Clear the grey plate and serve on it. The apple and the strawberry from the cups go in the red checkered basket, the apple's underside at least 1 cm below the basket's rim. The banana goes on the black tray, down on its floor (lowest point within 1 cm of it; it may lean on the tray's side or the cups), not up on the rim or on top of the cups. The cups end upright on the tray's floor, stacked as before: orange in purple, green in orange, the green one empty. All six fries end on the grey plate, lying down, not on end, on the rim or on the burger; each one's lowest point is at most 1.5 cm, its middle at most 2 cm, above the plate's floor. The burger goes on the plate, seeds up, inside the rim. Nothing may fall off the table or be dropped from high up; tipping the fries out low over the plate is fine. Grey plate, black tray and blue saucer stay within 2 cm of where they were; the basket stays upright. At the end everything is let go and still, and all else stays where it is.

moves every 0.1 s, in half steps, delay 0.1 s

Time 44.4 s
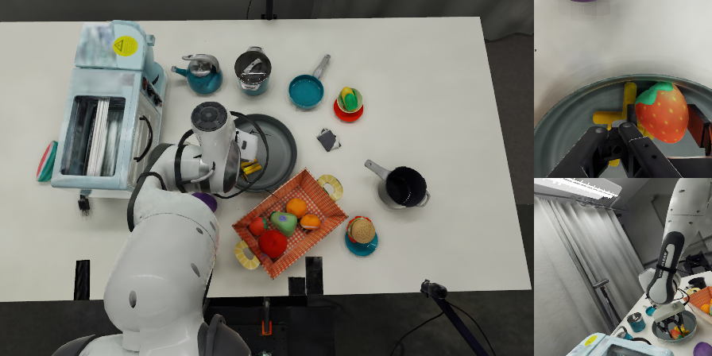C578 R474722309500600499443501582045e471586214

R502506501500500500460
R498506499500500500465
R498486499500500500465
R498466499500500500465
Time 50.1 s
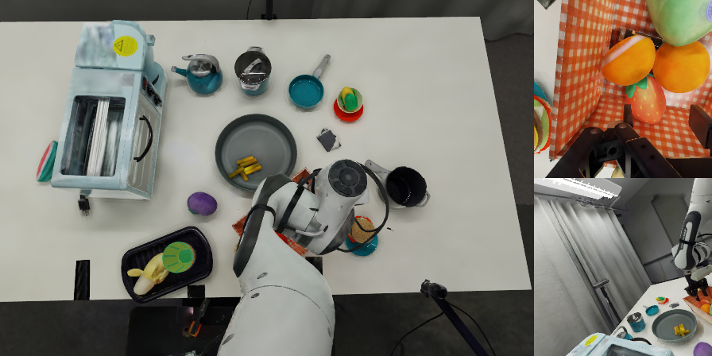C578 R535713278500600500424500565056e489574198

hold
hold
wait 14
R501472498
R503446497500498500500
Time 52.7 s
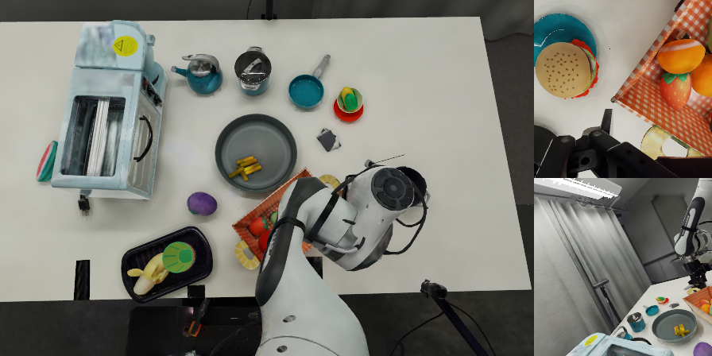C578 R548699271498600501402498522087e491570188

R586504460498412496500
R583504463498414496500
R576506472498422496500
R568508478497430495500
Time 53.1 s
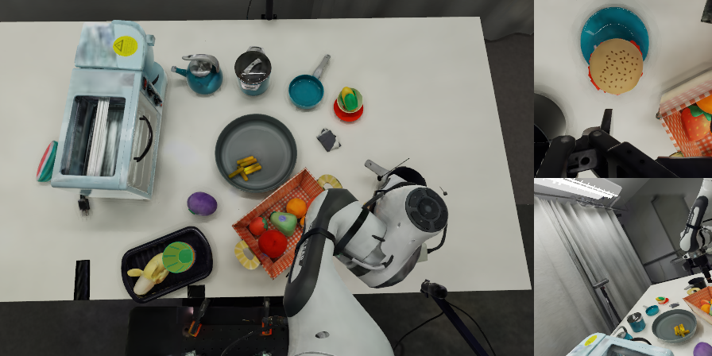C578 R559698263498600501402498479087e495570187

R551530488497446495500
R539550494497460495500
R527548502497476495500
R522538511499486494500
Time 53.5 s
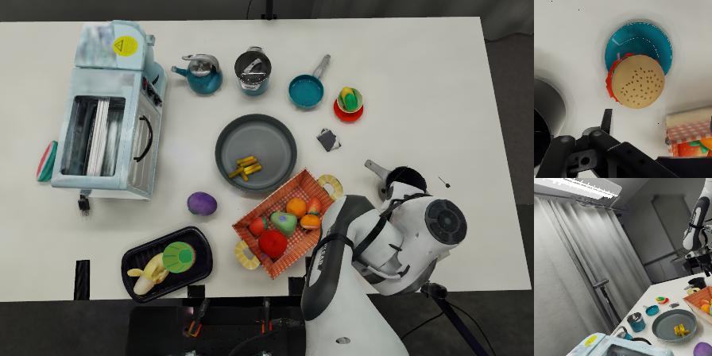C578 R565700259497600500411498455087e497571187

R520526517499492494500
R520516517501494493500
R518512515502496494500
R520510514502496494500
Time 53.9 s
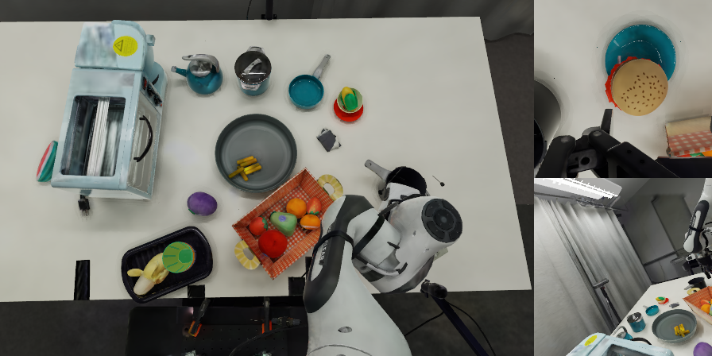C578 R566703259497600500413497452087e498572189

R515510510
R513510506
R507506504
R504502501
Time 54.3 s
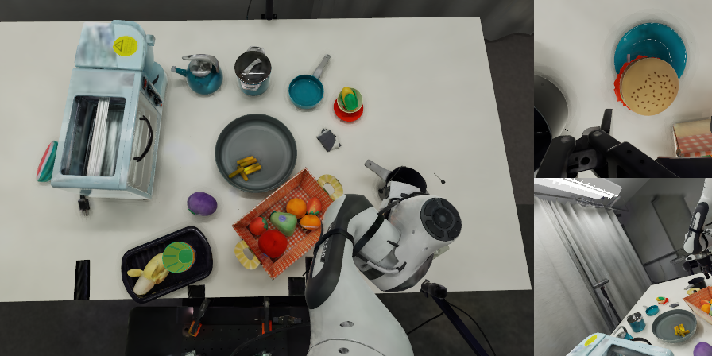C578 R568704261499600500413500450087e499573190

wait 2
R498498499
R497498497
R497498497
R497498497
R497498497
R497498497
R497498497
R501518496500496500500
R506536492500492500500
R508562494500492500500
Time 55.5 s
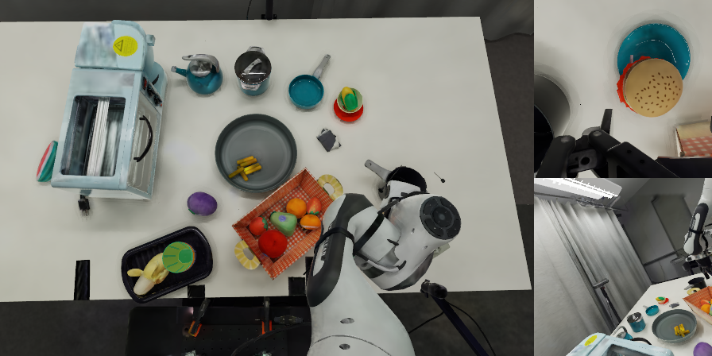C578 R568705261500600500414500450087e500574191

R507584495
R503588500
R500580503
R499566504
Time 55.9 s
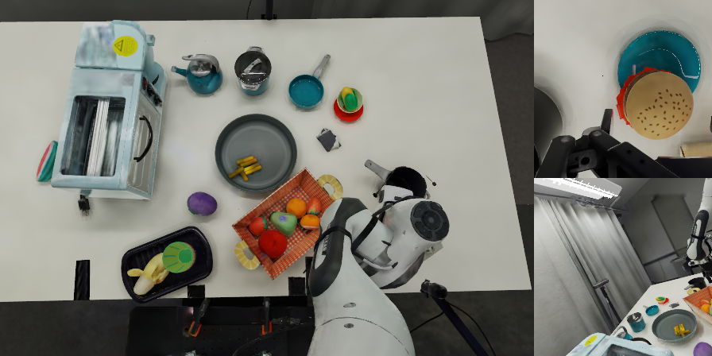C578 R569715259501600499415500447087e503577194

R499552507
R501534508
R501520508
R502510510
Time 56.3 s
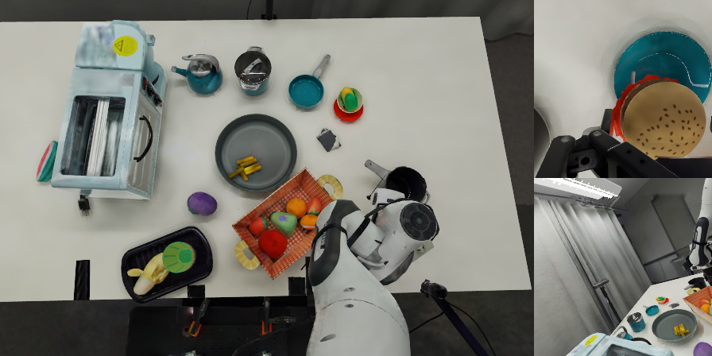C578 R569722259501600499415500447087e505580198

R502504510
R502506510503502503460
R501506508503502503460
R502506507502500501460
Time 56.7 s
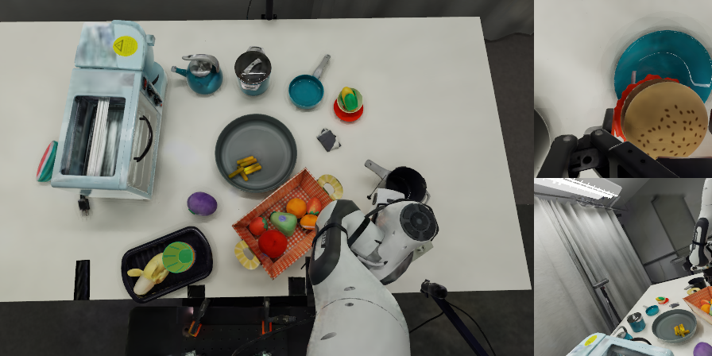C578 R569722259500600499415500447080e505580198

R502506504502500501460
R500506503500500500460
R500508500500500500460
R500490500500500500460
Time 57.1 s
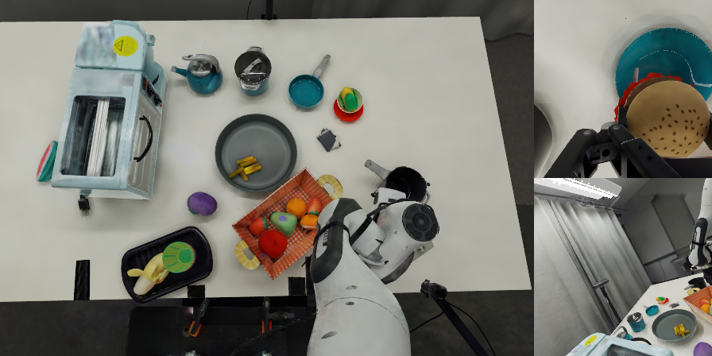C578 R569722260500600500415500447064e505580198

R500472500500500500460
R500446500
R498424499
R495410493
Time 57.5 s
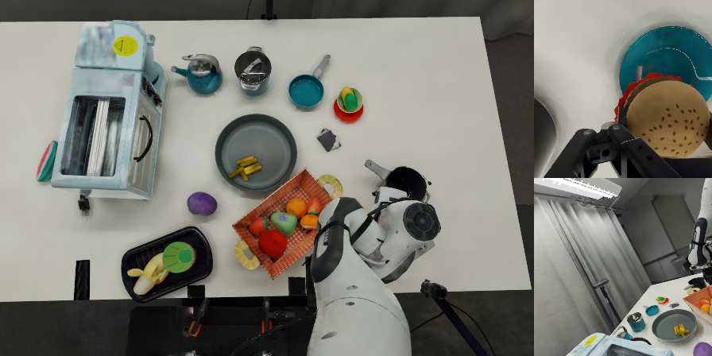C578 R570721261500600501415501447064e505580198

R492404488
R491424482
R491446480
R490466478493500499490
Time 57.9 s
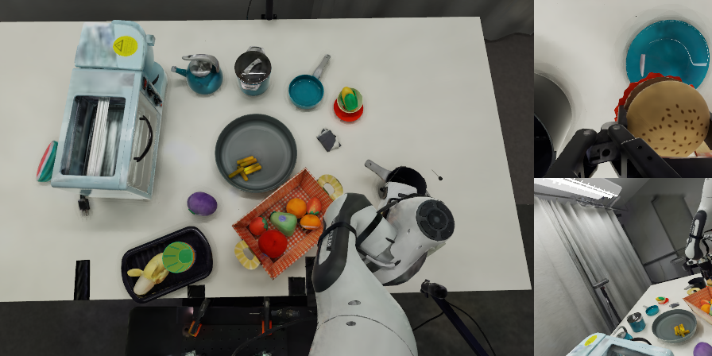C578 R570711263500600503415501447064e503576194

R491478477492500501490
R490482481494502501490
R492486488
R492490494
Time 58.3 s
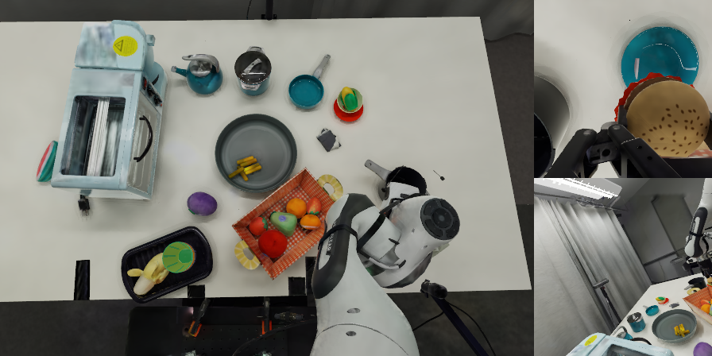C578 R570709261499600500415500447064e502575192

R495496496
hold
hold
hold
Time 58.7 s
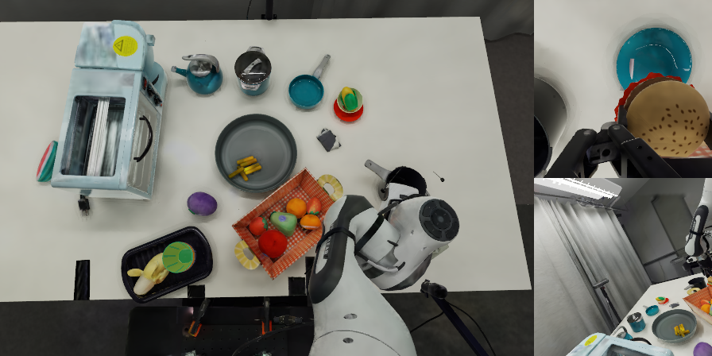C578 R569707260499600500415499448064e501574191

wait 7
R503472503
R502442504
R487396515
R473360527498500499490
R437372557496500499490
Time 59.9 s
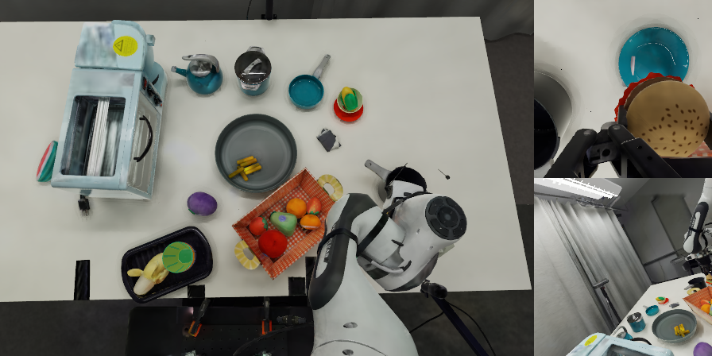C578 R569701261500600500415500448064e499572189

R406398581494500498490
R383452603493500499490
R374494614491502498490
R378522617488502498490
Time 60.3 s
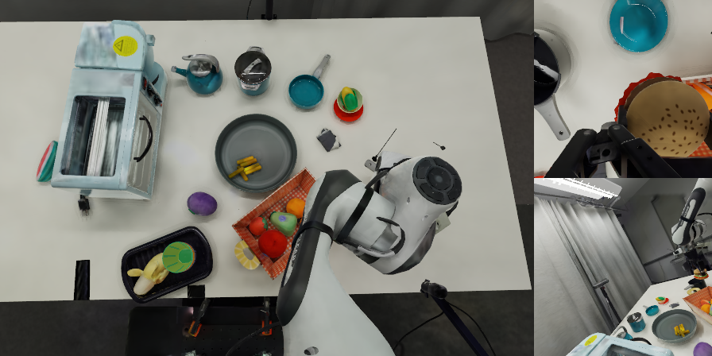C578 R555685273501600499415500448064e493569185

R386534618488502498490
R392538623488502498490
R395536626488502498490
R395534629488502498490
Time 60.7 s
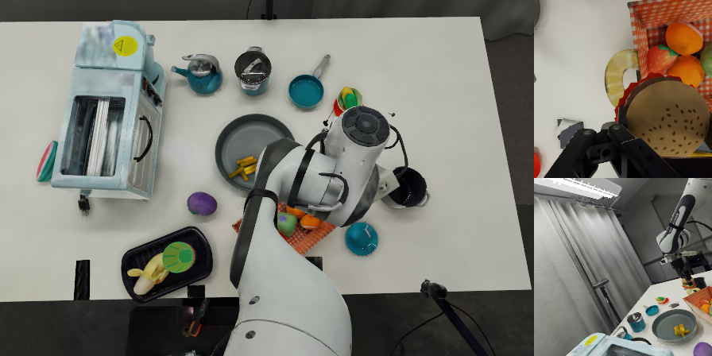C578 R535688289502600495414499448064e489572193

R394534630488502498490
R393534632488502498490
R391536633488504498490
R395552631491504498490
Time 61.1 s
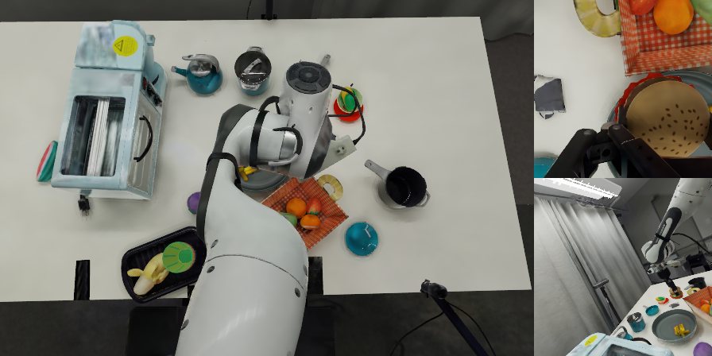C578 R516691306502599490414497449064e486580206

R398568628491502498490
R419604609491502498490
R437632591491502498490
R467636564493502499490
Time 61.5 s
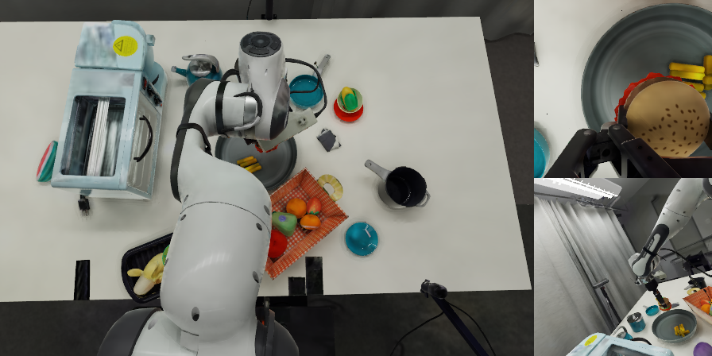C578 R500700322503599487413496450064e483592219

R487628544
R498598530
R502574525
R504542524
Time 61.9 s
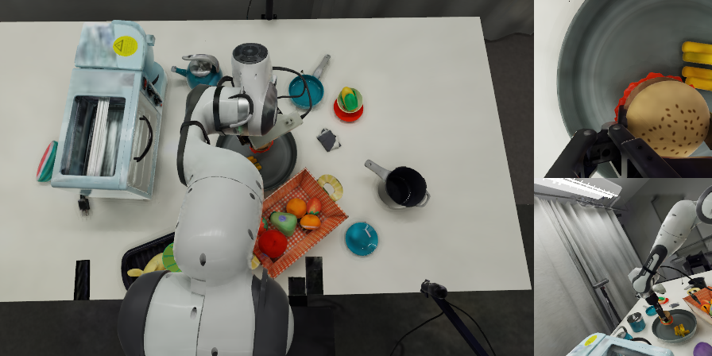C578 R497718326504598483413495451064e482605227

R503522521
R503510518
R503508515
R503508513504500501523
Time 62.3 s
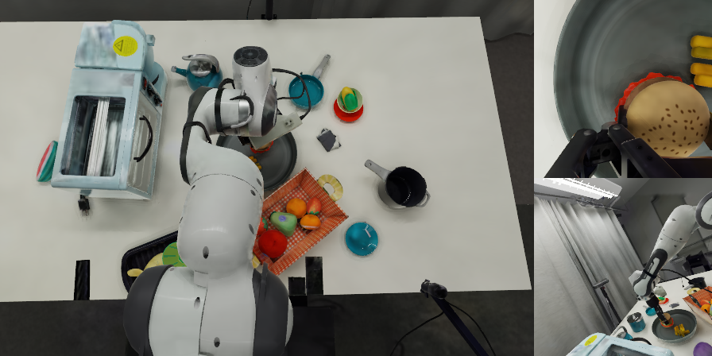C578 R497721327504598483413495451064e482608229

R501510511503500503523
R499510507502500501523
R498508506502500501517
R497504503500500500508
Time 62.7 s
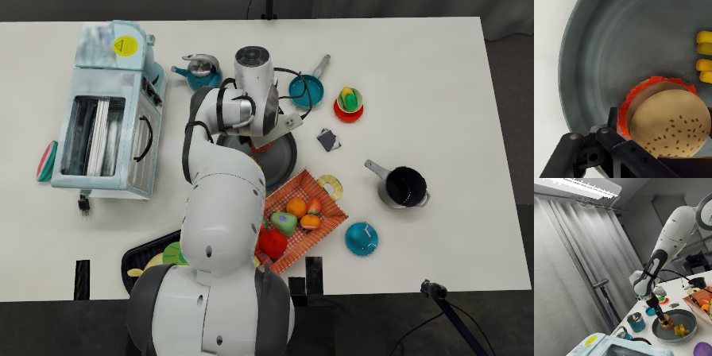C578 R497722328504599484413496451083e482609229

hold
hold
hold
hold
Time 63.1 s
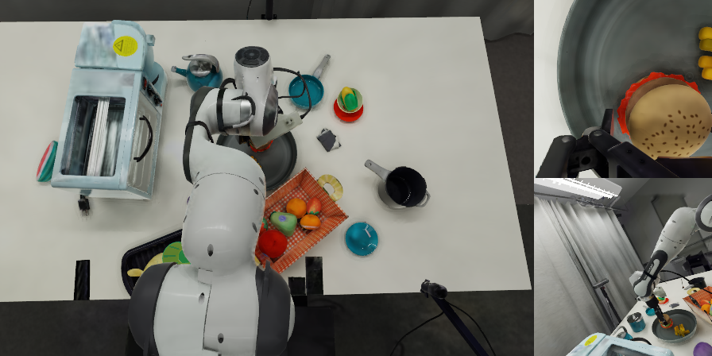C578 R497722329504599485413496451087e483610229

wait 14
R499470502
R498440506
R497392503506500502500
R495356496510500503500
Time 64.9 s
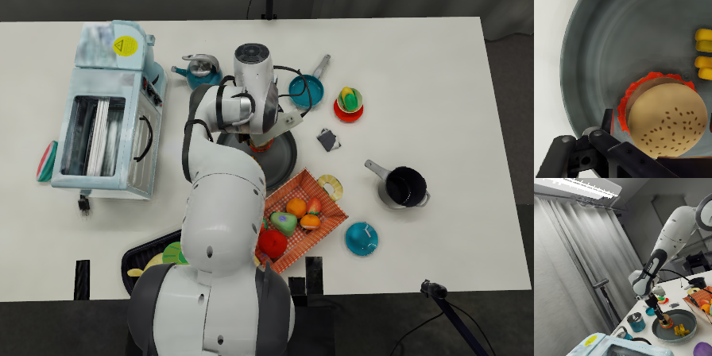C578 R497719329504599484413496451087e482608228

R496334473516500506500
R494330448520498507500
R494356430519498508500
R492382425521498510500
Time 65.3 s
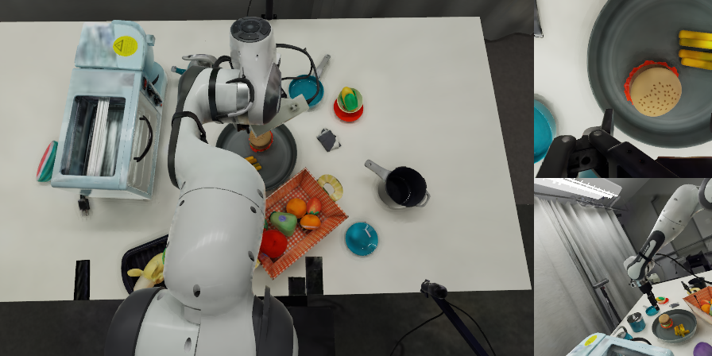C578 R498695330504600492413500451087e482596221

R489434441515496510500
R486474457511496509500
R486502476508496509500
R486514488506496508500
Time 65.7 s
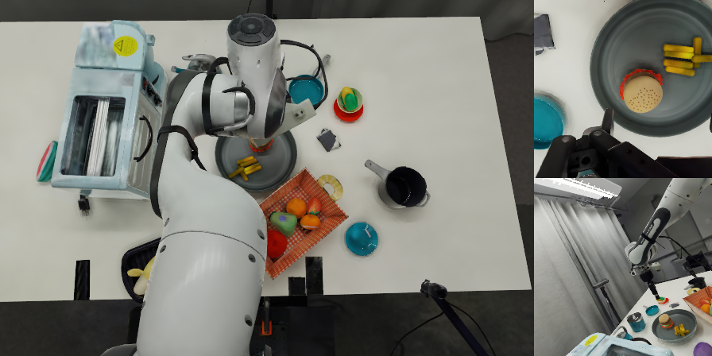C578 R498682323503600497413502452087e482583210

R488514495506496508500
R491508498506498508500
R494502498505498507500
R497496497
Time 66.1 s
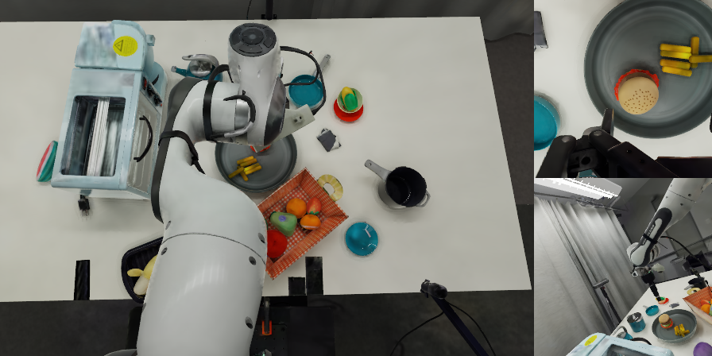C578 R497684322501600499413500451087e482582209

R497494497
R497494500
hold
hold
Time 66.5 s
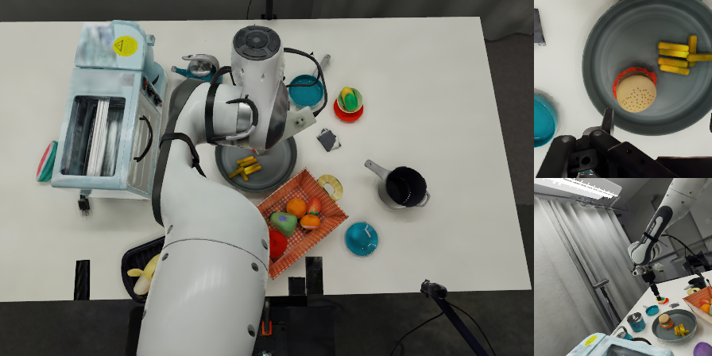C578 R497683322500600500413500450087e482581208

R502504501
R502504501
R502504501
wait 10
R502498504
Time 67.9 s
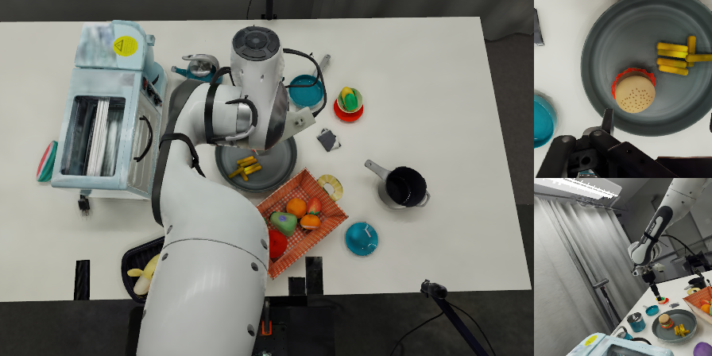C578 R497684321500600500413499450087e482581208

R502498504
R502498504
R502498504
R500498503
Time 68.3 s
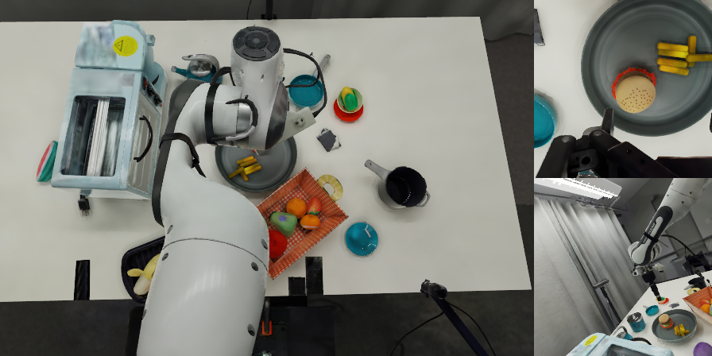C578 R497684321500600500413500450087e482581208

done
